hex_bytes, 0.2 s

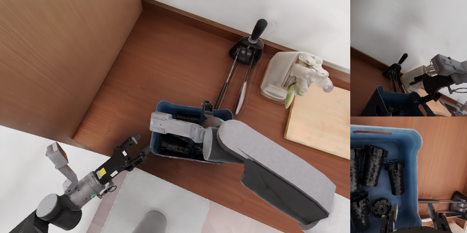R 81 628 168, -2 89 45, 17 -44 88, 55. L -92 609 85, 76 2 65, 52 -63 -58, 66. Camera 770, 0 97 26, 100 0 0

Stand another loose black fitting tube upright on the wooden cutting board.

85F7F58308167CF78D3627FB7F97C17FF80C841116
